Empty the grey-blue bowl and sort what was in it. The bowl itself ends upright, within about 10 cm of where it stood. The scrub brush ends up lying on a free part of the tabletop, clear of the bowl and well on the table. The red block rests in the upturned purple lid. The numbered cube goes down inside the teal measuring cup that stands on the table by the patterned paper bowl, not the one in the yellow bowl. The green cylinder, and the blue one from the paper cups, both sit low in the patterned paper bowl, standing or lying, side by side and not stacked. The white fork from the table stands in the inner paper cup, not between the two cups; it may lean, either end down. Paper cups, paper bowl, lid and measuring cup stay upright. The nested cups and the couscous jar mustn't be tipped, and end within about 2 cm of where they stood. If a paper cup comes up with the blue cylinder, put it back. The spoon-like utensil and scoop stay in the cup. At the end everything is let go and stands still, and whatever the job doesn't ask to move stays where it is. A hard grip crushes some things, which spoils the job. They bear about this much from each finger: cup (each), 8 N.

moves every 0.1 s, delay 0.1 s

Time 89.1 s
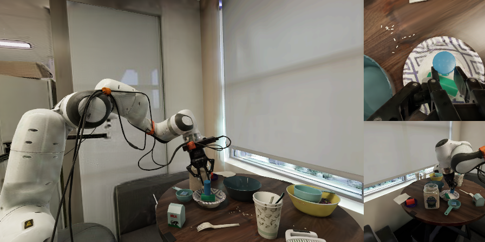C503 R529579443525590464403524493028e429494384

R500500501496498498490
R501498499497498497490
R502496498497499497490
R502495498498499497490
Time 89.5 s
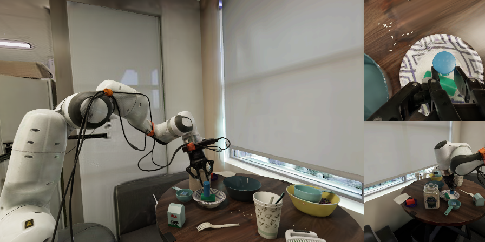C503 R528581443525590463403523491028e429494384

R501496498498499497490
R500496499498499498490
R500497499
R499498498
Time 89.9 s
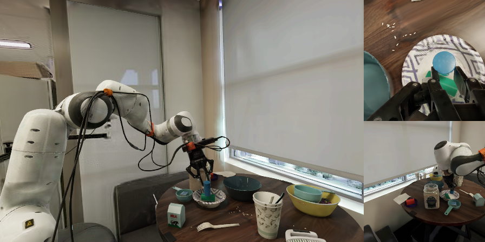C503 R529580443527589462404524489028e429494385

R500498498
R500499498
R500499498
hold
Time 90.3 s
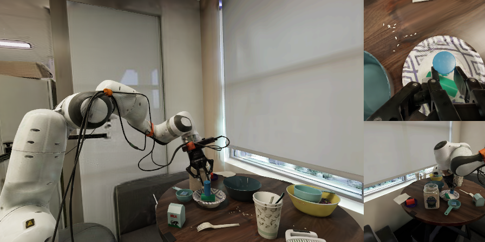C503 R529580443527588462404525489028e429494385

hold
hold
hold
hold
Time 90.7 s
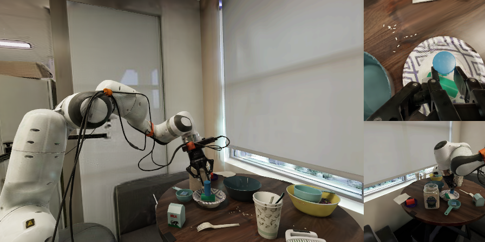C503 R529580443527588462404525489028e429494385

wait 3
R501509501
R502516501
R503519502
R505520504
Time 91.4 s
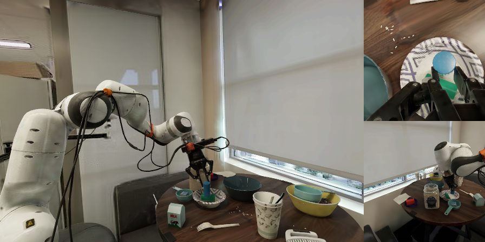C503 R528581442526588461404524490028e429494385

R508519506
R510518507
R511517508
R511515508
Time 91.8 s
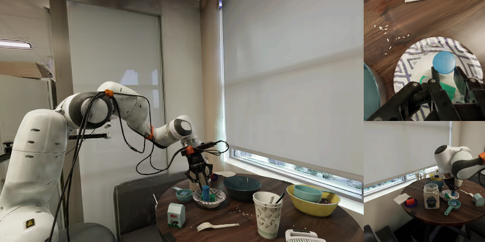C503 R527585442526588460403524490028e429494385

R510514508
R510515507
R510515507
R510512507
